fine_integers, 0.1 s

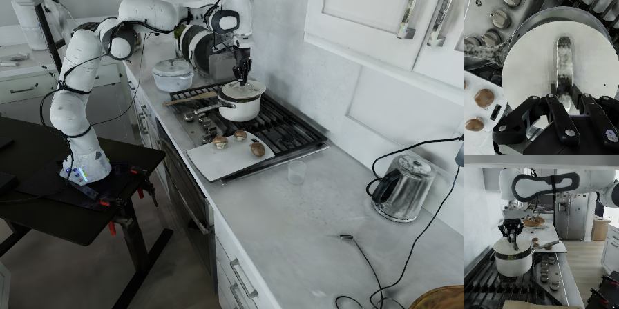R 565 445 208, 7 -2 -100, 21 98 -1, 24. Camera 905 -755 744, -25 76 -61, 95 31 0
56524,44530,20828,3226,30573,-206,2382

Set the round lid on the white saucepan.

55760,44729,21222,2685,30413,-86,0
